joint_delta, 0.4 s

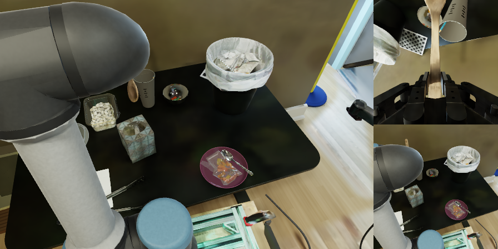R joints -174 -74 111 -168 -131 -164, 626 41 369, 56 -60 -57, 54 79 -29, 19. Camera -201 0 866, 64 -15 -75, -23 -97 0

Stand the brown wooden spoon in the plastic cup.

R456617327544415709481
